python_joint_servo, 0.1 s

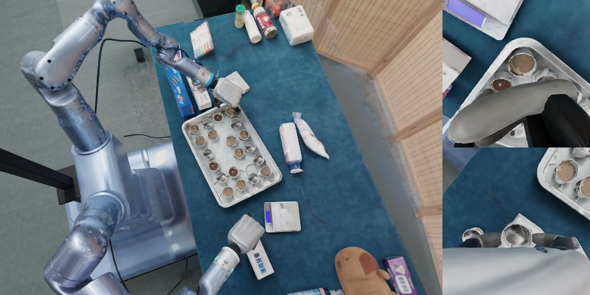R joints 34 -59 -2 -99 -88 49 -11, 356 -266 97, -12 13 -98, 75 66 -1, 39, tips -11 98 114, -26 132 141, -31 77 83, -45 60 77, -63 68 61. L joints -54 -74 -7 -79 86 29 3, 449 183 71, -20 -22 -96, 74 -67 0, 54, tips 15 88 126, 28 135 140, 32 74 89, 50 64 80, 65 80 68. Camera 286 -269 1062, 9 29 -95, 95 -30 0
right.servo_j([0.595, -1.023, -0.035, -1.728, -1.543, 0.847, -0.188])
right.gripper.move(0.039)
right.move_thumb(-0.011, 0.098, 0.114)
right.move_index(-0.026, 0.132, 0.141)
right.move_middle(-0.031, 0.077, 0.083)
right.move_ring(-0.045, 0.060, 0.077)
right.move_little(-0.063, 0.068, 0.061)
left.servo_j([-0.938, -1.286, -0.117, -1.375, 1.504, 0.512, 0.049])
left.gripper.move(0.054)
left.move_thumb(0.015, 0.088, 0.126)
left.move_index(0.028, 0.135, 0.140)
left.move_middle(0.032, 0.074, 0.089)
left.move_ring(0.050, 0.064, 0.080)
left.move_little(0.065, 0.080, 0.068)

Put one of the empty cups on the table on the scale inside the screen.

right.servo_j([0.662, -1.039, 0.011, -1.674, -1.441, 0.783, -0.170])
right.gripper.move(0.022)
left.servo_j([-0.901, -1.217, -0.062, -1.384, 1.644, 0.589, -0.078])
left.gripper.move(0.070)
left.move_thumb(0.015, 0.085, 0.128)
left.move_index(0.028, 0.138, 0.140)
